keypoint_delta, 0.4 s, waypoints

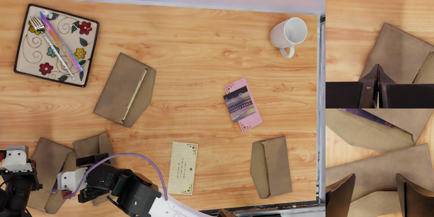R -75 806 -213, -67 73 -9, -6 7 100, 65. L -236 801 -179, 0 80 61, 100 -2 3, 0. Camera 857, 18 98 -3, 98 -18 0

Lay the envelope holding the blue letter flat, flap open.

R500494498497503503499498513 L500500500501500499501500500
